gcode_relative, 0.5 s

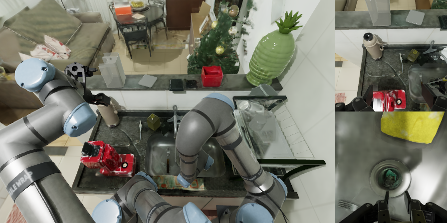R 381 -43 -87, 5 9 -99, -94 -32 -8, 32. L 372 340 548, 47 3 -88, 2 -100 -2, 87. Camera -51 22 1042, 62 4 -79, 3 -100 -3

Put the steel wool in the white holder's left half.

T1 G91 G1 X9.1 Y0.4 Z-20.0 A-1.7 B1.8 C-18.2 S31.4
